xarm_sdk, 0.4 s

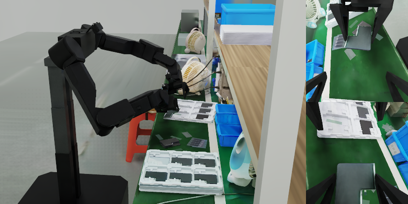R 479 -16 124, 42 62 -66, 91 -30 29, 65. L 492 83 150, 9 -80 -59, -92 15 -35, 99. Camera 579 -1760 805, -11 93 -34, 99 11 0
right.set_servo_cartesian([478.7, -15.6, 124.1, 156.1, -43.7, 88.5])
right.set_gripper_position(552)
left.set_servo_cartesian([491.7, 83.1, 149.9, -149.6, -46.4, -122.4])
left.set_gripper_position(845)

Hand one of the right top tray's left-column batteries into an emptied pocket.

right.set_servo_cartesian([486.7, 17.1, 133.4, 153.2, -43.3, 95.8])
right.set_gripper_position(439)
left.set_servo_cartesian([490.3, 71.7, 139.8, -150.3, -47.0, -121.8])
left.set_gripper_position(850)
